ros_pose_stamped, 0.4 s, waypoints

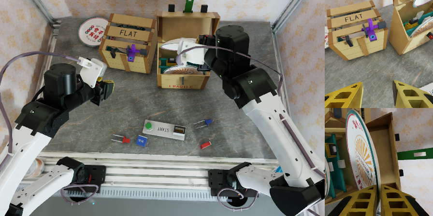R 395 -126 331, 81 32 -49, 55 -15 82, 4. L 300 178 249, 70 -36 -62, -45 -89 0, 37. Camera 10 -29 844, 32 2 -95, 3 -100 -1
right_pose: {position: {x: 0.3953, y: -0.1258, z: 0.3307}, orientation: {x: 0.602, y: 0.617, z: 0.463, w: 0.208}}
right_gripper: {position: 0.0041}
left_pose: {position: {x: 0.3004, y: 0.1784, z: 0.2489}, orientation: {x: 0.874, y: -0.210, z: 0.425, w: 0.102}}
left_gripper: {position: 0.0369}

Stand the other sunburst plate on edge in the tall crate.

right_pose: {position: {x: 0.3996, y: -0.1258, z: 0.3247}, orientation: {x: 0.609, y: 0.612, z: 0.458, w: 0.212}}
right_gripper: {position: 0.0000}
left_pose: {position: {x: 0.3005, y: 0.1784, z: 0.2491}, orientation: {x: 0.874, y: -0.211, z: 0.425, w: 0.102}}
left_gripper: {position: 0.0357}
